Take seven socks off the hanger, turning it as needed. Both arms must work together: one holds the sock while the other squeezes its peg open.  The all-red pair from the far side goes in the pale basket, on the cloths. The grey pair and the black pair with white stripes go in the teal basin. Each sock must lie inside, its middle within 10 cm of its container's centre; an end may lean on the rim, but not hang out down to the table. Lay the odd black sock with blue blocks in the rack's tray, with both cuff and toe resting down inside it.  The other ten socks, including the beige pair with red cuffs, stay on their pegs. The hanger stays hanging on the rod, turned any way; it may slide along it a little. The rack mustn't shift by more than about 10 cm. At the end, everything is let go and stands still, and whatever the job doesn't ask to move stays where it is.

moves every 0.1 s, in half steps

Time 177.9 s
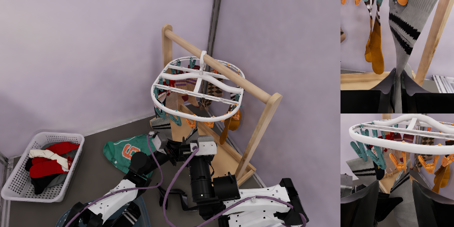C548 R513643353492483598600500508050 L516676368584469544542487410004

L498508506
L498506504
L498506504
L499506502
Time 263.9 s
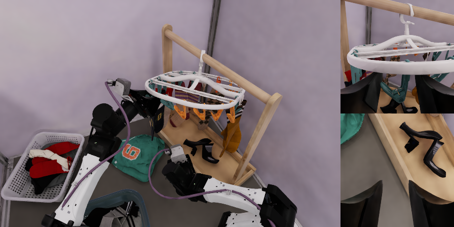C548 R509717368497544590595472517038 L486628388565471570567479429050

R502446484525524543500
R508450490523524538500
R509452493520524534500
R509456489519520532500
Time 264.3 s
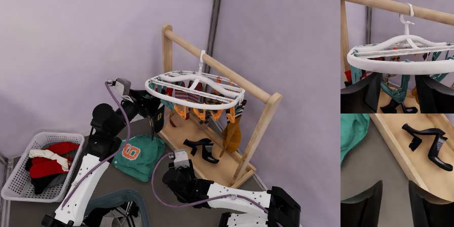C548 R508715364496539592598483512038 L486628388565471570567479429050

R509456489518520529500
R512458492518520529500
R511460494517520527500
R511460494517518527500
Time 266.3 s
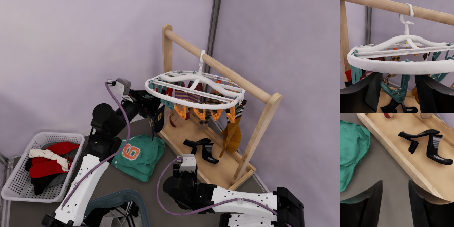C548 R509709361500529596600499500038 L486628388565471570567479429050

hold
hold
R524514510487500490492
R551526519477502482492
R555528519474502480494
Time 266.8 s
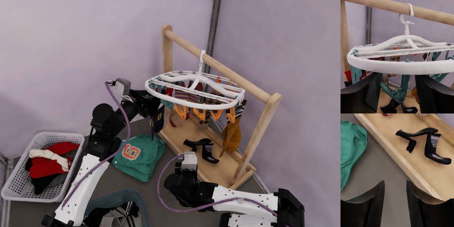C548 R513710363503533594600498497031 L486628388565471570567479429050

R568536518468500473491
R568542513462496471492
R559540509466494473494
R564542512462494471491
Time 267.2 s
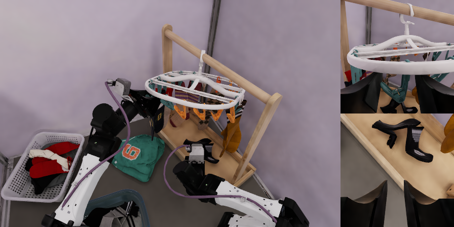C548 R524715367512544589599487492022 L486628388565471570567479429050

R563542511460492470491
R553536509465492475494
R560542512462494471493
R561546510459492470493
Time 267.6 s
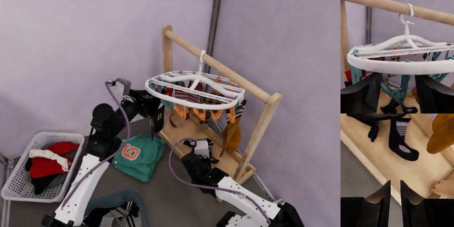C548 R533719371520555581597476493009 L486628388565471570567479429050

R553540509462492476500
R557542519466492477500
R550546525467490480500
R539540527472490484500
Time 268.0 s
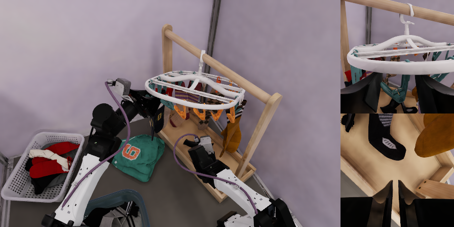C548 R544725374529565570593464495006 L486628388565471570567479429050

R532542544482490490494
R522538557491488496494
R519544569497488501500
R520550571499490502500
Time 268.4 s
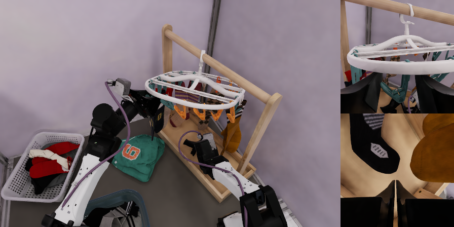C548 R549732381532569565592460498000 L486628388565471570567479429050

R510552558501490503500
R502552546503488503500
R497552527501490503500
R498554514501492503500
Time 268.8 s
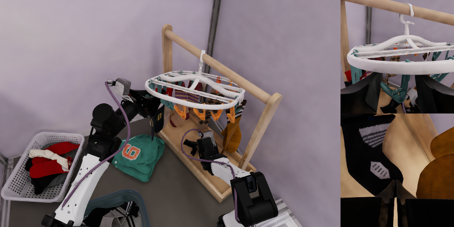C548 R550738388530568567592460499000 L486628388565471570567479429050

R498542504499494502500
R500540500499494502500
R503538499
R503542497
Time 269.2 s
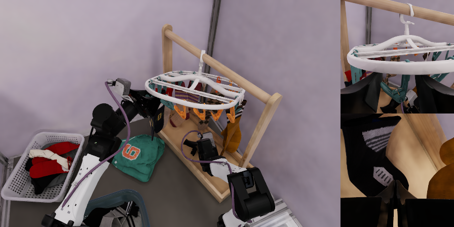C548 R550742390529567568592461499000 L486628388565471570567479429050

R504538491496496500500
R503534493496496500500
R503530493497496501500
R504536491496496500500
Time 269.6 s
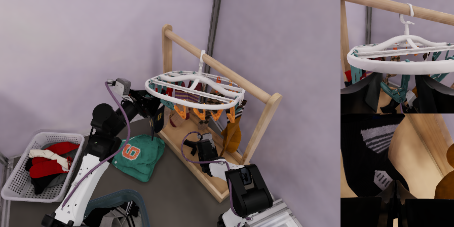C548 R550745391529567568592461499000 L486628388565471570567479429050

R505540487494496500500
R505536489494496500500
R505528489496496500500
R505522489496496500500
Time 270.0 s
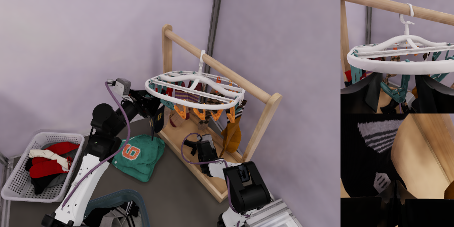C548 R550747391529567568592461499000 L486628388565471570567479429050

R505520487496496500500
R504520484496496500500
R504520484494496500500
R504518484494496500500
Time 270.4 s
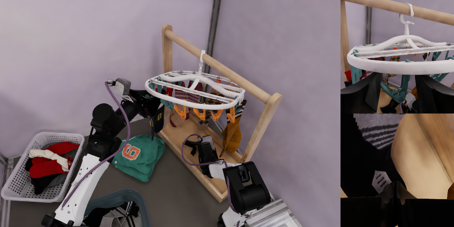C548 R551749390529568568592461500000 L486628388565471570567479429050

R500510494
R499506497
R499504497
R500504496
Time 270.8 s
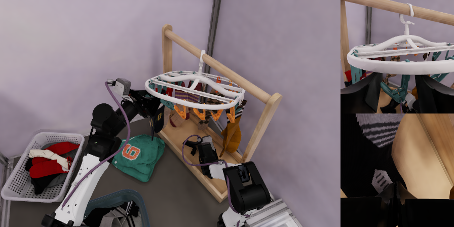C548 R551749390528568568592460501000 L486628388565471570567479429050

R500504496
R500504496
R500504496
R500504496
R500504496
R500504496
R500504496
R499478493
R496454488
R495428481
R492404482
R480388474507502503500
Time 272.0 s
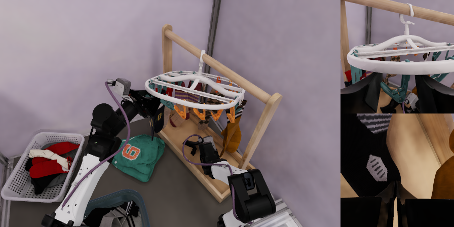C548 R551743385528571565592460504000 L486628388565471570567479429050

R468390456507502503500
R461400432507502503514
R463406417506506500506
R457414426515508506508
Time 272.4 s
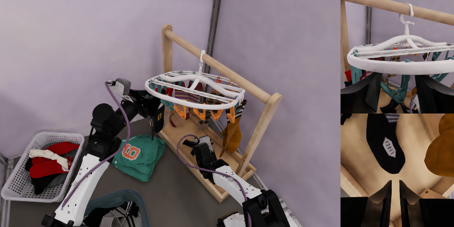C548 R543731376522570568593463508007 L486628388565471570567479429050

R452420439521510511500
R461432458525512513500
R456434471534512518508
R448430480540510523508
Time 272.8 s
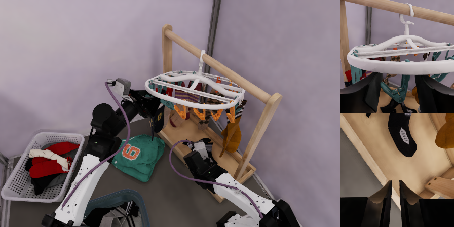C548 R535726368517567572594467508009 L486628388565471570567479429050

R458438491536510522506
R454440491539510525509
R452442491541512526509
R459448494536510522506
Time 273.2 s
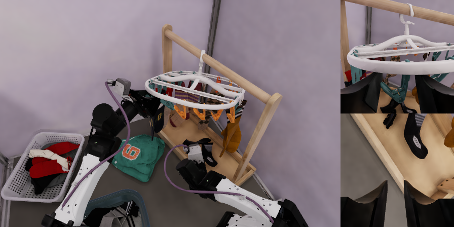C548 R524720364507557582597477507023 L486628388565471570567479429050

R455448494538510524508
R463446500539514527508
R461446499539512527506
R470454500532510522500
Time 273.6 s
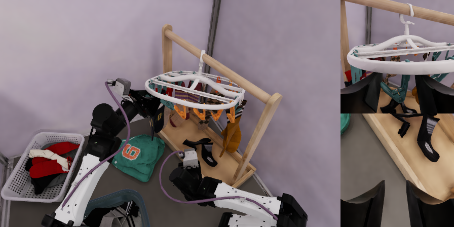C548 R516717361501547588599485506031 L486628388565471570567479429050

R479456504528512521508
R482458506526512520508
R480462502525508517506
R482464501524508516500
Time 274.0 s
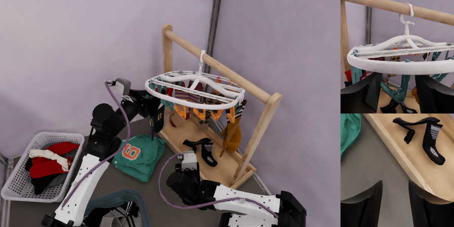C548 R513715361499540591599491505038 L486628388565471570567479429050

R484466502520508515500
R486466503520508515500
R486468503519508512500
R487468501519508512500
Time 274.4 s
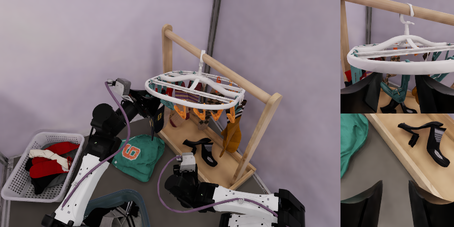C548 R510713360497536593600495505038 L486628388565471570567479429050

R490470502517508511500
R497472503515510511500
R502474505511510509500
R503476503510508506500
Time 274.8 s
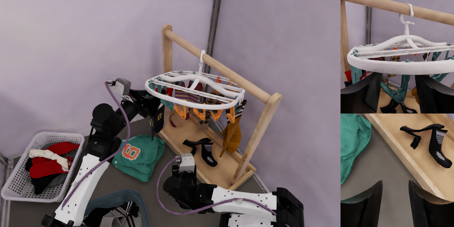C548 R509712360497534594600496505038 L486628388565471570567479429050

R503476503510508506500
R503476503510508506500
R503478503508506506500
R501482503507504505500
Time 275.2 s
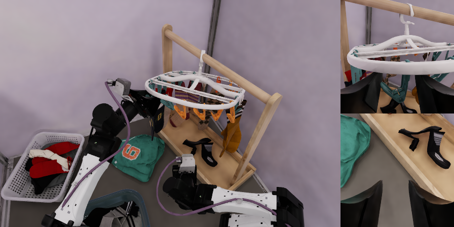C548 R509711360499531595600497502038 L486628388565471570567479429050

R501486503
R499490502
R497492501
R498494499
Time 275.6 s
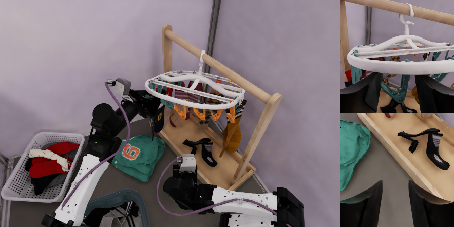C548 R509710361499529596600499501038 L486628388565471570567479429050

hold
hold
hold
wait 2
R524512510484502491492
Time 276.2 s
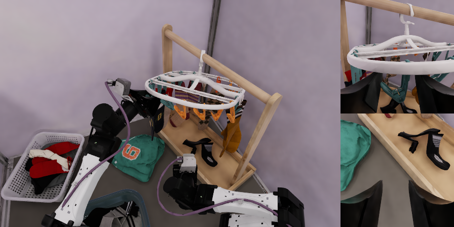C548 R509710360499529596600499501037 L486628388565471570567479429050

R549526523470506483492
R548526520472506484494
R561540521464504476490
R561550515457500473491
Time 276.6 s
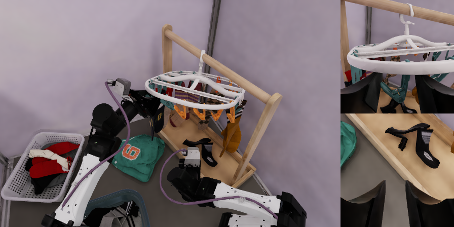C548 R517712365507539592600494495025 L486628388565471570567479429050

R549542512462498476493
R557544515458500476491
R556552512453496472491
R544546510460496477494
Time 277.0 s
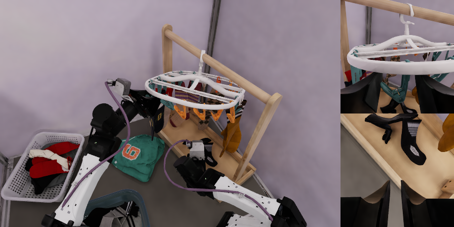C548 R526716369517552584598483491014 L486628388565471570567479429050

R553548513456498475493
R553550513454496476494
R545542512460496481500
R548550525466496483495
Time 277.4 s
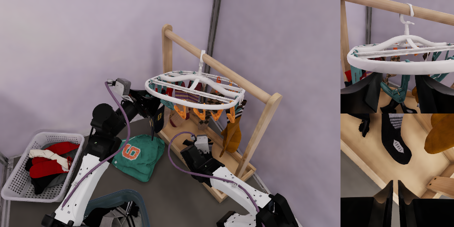C548 R535721372526564573596472490003 L486628388565471570567479429050

R541554530470492488495
R530548532476492490500
R527550548483494495500
R517550559492490499500
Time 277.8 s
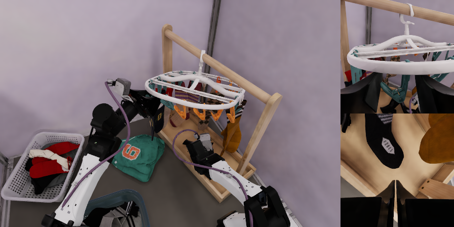C548 R542728377530570565593465494000 L486628388565471570567479429050

R506540552495490502500
R509546551498492504500
R507554546498492504500
R504564536498492504500
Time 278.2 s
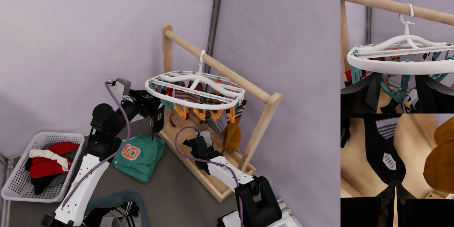C548 R543732385529570565594465495000 L486628388565471570567479429050

R505576519497494503500
R502574505497494503500
R499564502498496504500
R499550502
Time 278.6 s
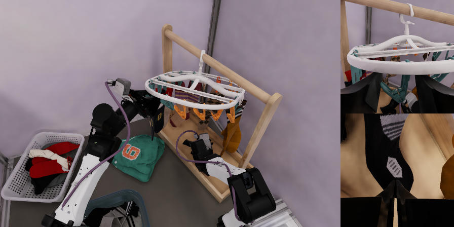C548 R544741386529570565594465496000 L486628388565471570567479429050

R499544502
R501542498
R502544494
R504544491
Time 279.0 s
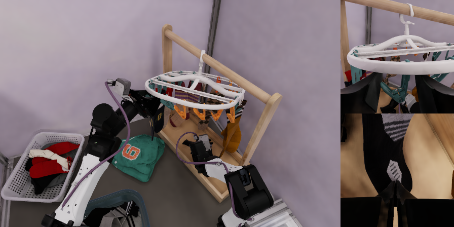C548 R543744387529570566594465496000 L486628388565471570567479429050

R504542491
R503540493
R504542491
R506536492495498502500
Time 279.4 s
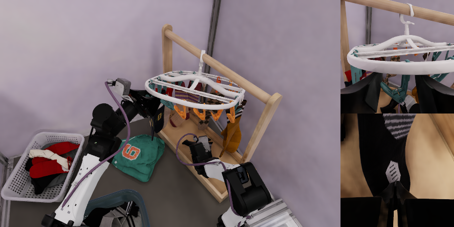C548 R543747387528570566594466496000 L486628388565471570567479429050

R506530492495498502500
R506526492495498502500
R505524489495496502500
R505526487493496501500
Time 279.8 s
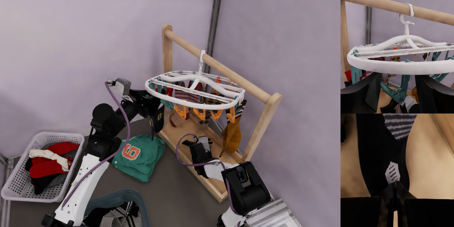C548 R543748387528569567594466496000 L486628388565471570567479429050

R505526487493496501500
R505522489493498501500
R502514494
R503514493
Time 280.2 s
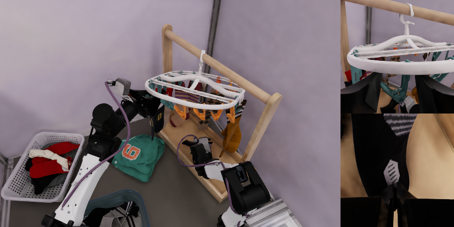C548 R543749387527570566594467497000 L486628388565471570567479429050

R504512491
R502512490
R503512488
R503512488494500500500
R503512488
R503512488
R503512488
R503512488
R501490487
R500468489
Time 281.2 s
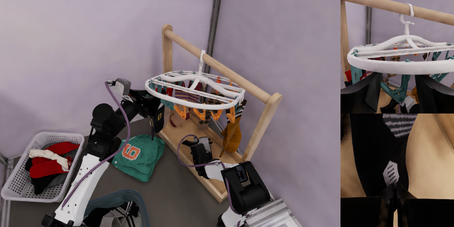C548 R543749387527570567594467497000 L486628388565471570567479429050

R497446486
R495426487498500499500
R487402484511502505500
R481386479524506510500
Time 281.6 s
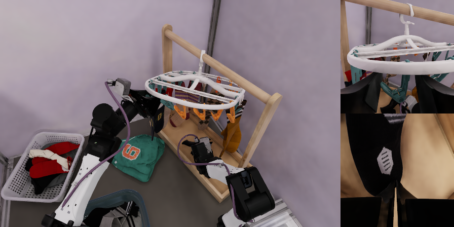C548 R544744382527573563594466500000 L486628388565471570567479429050

R470382463533510514500
R469386450538512514500
R475398440538516514500
R486410429536520513500
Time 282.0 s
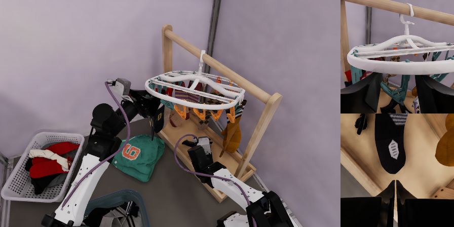C548 R537729375519565574597475496000 L486628388565471570567479429050

R502436449525522508500
R512458472518520503500
R521476491512520498500
R515478500510514498500
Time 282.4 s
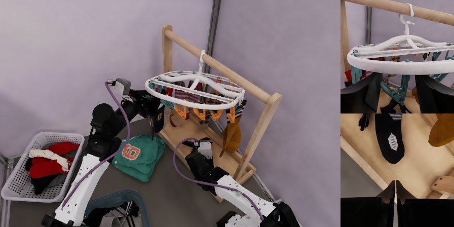C548 R536725370521561576597478491000 L486628388565471570567479429050

R512478503511512500500
R507476503511510500500
R505476504511508500500
R502478505508504501500
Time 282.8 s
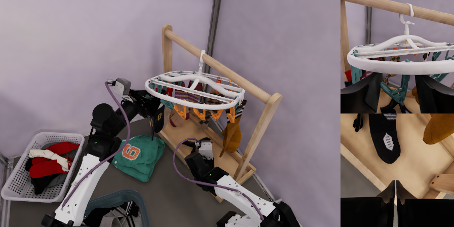C548 R538725370525560576596477487000 L486628388565471570567479429050

R500480506508502501500
R498482506506500502500
R495486507
R493490506
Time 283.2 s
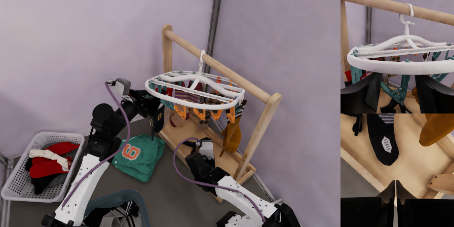C548 R538723370526558577596477485000 L486628388565471570567479429050

R494494504
hold
hold
hold
R472490490508494506514 L490500513505492498500
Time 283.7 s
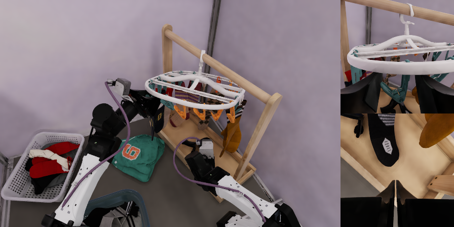C548 R538722370525557578596478485000 L486628388565471570567479429050

R445478481518488510513 L480498526512484496500
R447476482517490511512 L480500526513482495500
R450472479522494514513 L475498535518478494500
R452470480524498514513 L469492539522474494500
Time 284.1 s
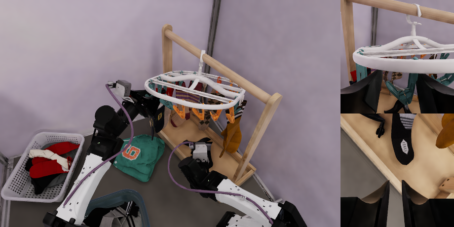C548 R527719367514552584598484493021 L484629392561468573571481432050

R459474483523498512510 L470482531522478494500
R451470482524496514514 L469490539524474495500
R450466484528498516513 L468504550524472495500
R457470489524500514509 L475518550517476496500
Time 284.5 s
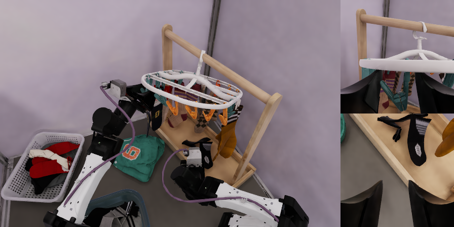C548 R518715363505543590599490500038 L480623394552456573577487437050

R447468487527496518514 L475528555516474498500
R446466488529498519514 L472530556514472497500
R453472489524498514510 L474524546514476497500
R472486495516502509500 L466522509510482498500
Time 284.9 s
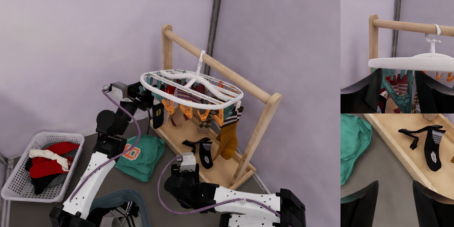C548 R509710360496533594600497505052 L478626399545451575582490444050

R498496506509508504500 L458518476507488499500
R506500507506508502500 L450518444501492503500
R504502506504506502500 L439474412506494500500
R503506503 L448434411516494498500
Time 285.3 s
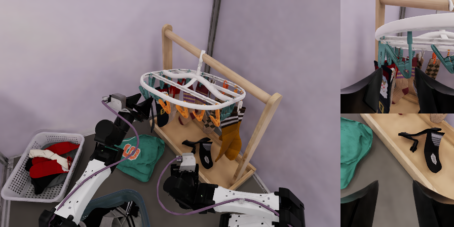C548 R509709360498530595600499503052 L472638395544459580584488448050

R503506503 L451438410510496506500
R503508503 L458476419498496516500
R504508502 L469520444485498520500
R504508502 L472542453477498525500
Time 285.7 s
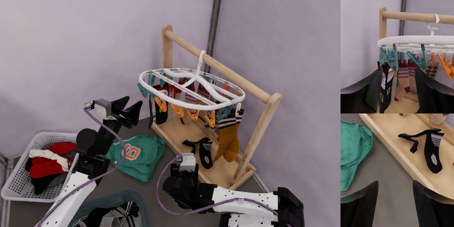C548 R508708361498529596600500502052 L465629382543458580586492449050

R504508500 L478550460472498525500
R504510500 L481564464469498528500
R504508500 L487552475476500522500
R504508500 L488546478479500519500
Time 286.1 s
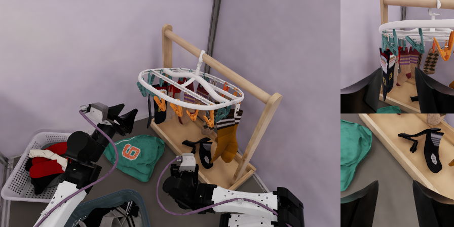C548 R509709360499529596600499501052 L462632376546470584587495451050

R503504499 L490546483480500518500
L490550483480500518500
L491542481480500516500
L491536481484502513500
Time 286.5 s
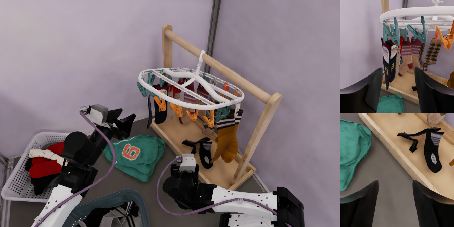C548 R509709360499529596600499501052 L460636373546479586588497452050

L491532481486502512500
L492530484486502512500
L492532484486500512500
L495528487489500511500
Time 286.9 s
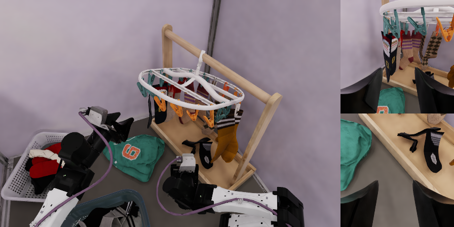C548 R509709360499529596600499501052 L459638371547484587588498452050

L498522490492502508500
L499518493495502507500
L502518496496502505500
L501518498496502505500
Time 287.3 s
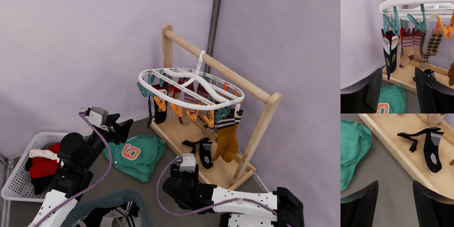C548 R509710360499529596600499501052 L459638370547486587588499452050

L501516498496502505500
L499512497
L499506497
hold
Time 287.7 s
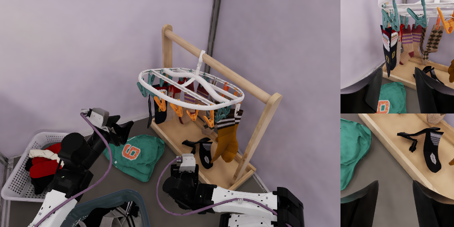C548 R509710360499530596600498501052 L459640370548488587587499452050

hold
hold
hold
hold
